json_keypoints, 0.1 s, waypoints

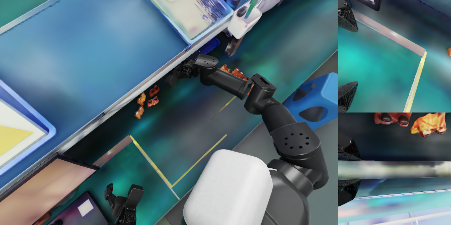R 685 -244 82, 76 38 -53, 58 0 82, 38. L 294 261 92, 56 -12 -82, -75 -48 -44, 92. Camera 214 40 1007, 22 -19 -96, -65 -76 0
{"right": {"points": [594.5, -289.3, 146.3, 668.5, -243.8, 58.6, 702.1, -244.0, 106.1]}, "left": {"points": [226.4, 275.6, 189.9, 251.1, 234.0, 66.6, 336.0, 288.2, 116.5]}}

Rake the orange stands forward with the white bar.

{"right": {"points": [595.5, -290.2, 146.2, 672.6, -245.3, 62.5, 700.2, -245.2, 101.7]}, "left": {"points": [227.3, 275.4, 189.8, 252.2, 233.9, 66.5, 336.7, 288.1, 116.2]}}
